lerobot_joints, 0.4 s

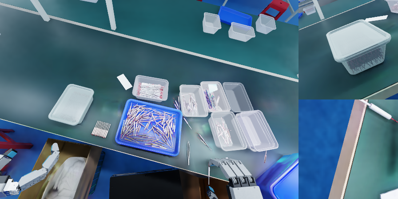R joints 70 -75 21 91 -112 -77 -71, 213 -279 23, 15 4 -99, -81 58 -10, 75, tips -100 -53 143, -122 -145 145, -94 -160 142, -67 -177 139. L joints -94 -52 -122 92 -102 -129 -27, 391 472 107, 94 -1 -35, -1 -100 1, 106, tips -104 46 145, -135 172 142, -105 187 141, -75 199 139. Camera 348 62 631, 41 -12 -90, -9 -99 10
{"right_j1.pos": 69.7, "right_j2.pos": -74.7, "right_j3.pos": 21.5, "right_j4.pos": 91.3, "right_j5.pos": -112.3, "right_j6.pos": -77.4, "right_j7.pos": -70.5, "right_grip.pos": 53, "right_thumb_x.pos": -100.5, "right_thumb_y.pos": -53.1, "right_thumb_z.pos": 143.1, "right_index_x.pos": -122.3, "right_index_y.pos": -144.6, "right_index_z.pos": 144.8, "right_middle_x.pos": -94.2, "right_middle_y.pos": -160.3, "right_middle_z.pos": 141.8, "right_ring_x.pos": -66.9, "right_ring_y.pos": -176.8, "right_ring_z.pos": 139.0, "left_j1.pos": -94.2, "left_j2.pos": -51.9, "left_j3.pos": -122.3, "left_j4.pos": 92.0, "left_j5.pos": -102.0, "left_j6.pos": -129.0, "left_j7.pos": -27.3, "left_grip.pos": 73, "left_thumb_x.pos": -103.8, "left_thumb_y.pos": 45.6, "left_thumb_z.pos": 144.6, "left_index_x.pos": -135.4, "left_index_y.pos": 172.1, "left_index_z.pos": 141.8, "left_middle_x.pos": -105.4, "left_middle_y.pos": 186.6, "left_middle_z.pos": 141.0, "left_ring_x.pos": -74.5, "left_ring_y.pos": 198.8, "left_ring_z.pos": 138.9}

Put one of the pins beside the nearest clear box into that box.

{"right_j1.pos": 70.0, "right_j2.pos": -74.4, "right_j3.pos": 21.4, "right_j4.pos": 90.3, "right_j5.pos": -112.4, "right_j6.pos": -77.5, "right_j7.pos": -69.4, "right_grip.pos": 55, "right_thumb_x.pos": -100.5, "right_thumb_y.pos": -53.3, "right_thumb_z.pos": 143.0, "right_index_x.pos": -122.3, "right_index_y.pos": -144.5, "right_index_z.pos": 144.8, "right_middle_x.pos": -94.2, "right_middle_y.pos": -160.3, "right_middle_z.pos": 141.8, "right_ring_x.pos": -66.9, "right_ring_y.pos": -176.8, "right_ring_z.pos": 139.0, "left_j1.pos": -94.2, "left_j2.pos": -51.9, "left_j3.pos": -122.3, "left_j4.pos": 92.0, "left_j5.pos": -102.0, "left_j6.pos": -129.0, "left_j7.pos": -27.3, "left_grip.pos": 75, "left_thumb_x.pos": -103.5, "left_thumb_y.pos": 46.0, "left_thumb_z.pos": 144.5, "left_index_x.pos": -135.3, "left_index_y.pos": 171.9, "left_index_z.pos": 141.8, "left_middle_x.pos": -105.1, "left_middle_y.pos": 186.0, "left_middle_z.pos": 141.1, "left_ring_x.pos": -74.0, "left_ring_y.pos": 197.9, "left_ring_z.pos": 139.0}
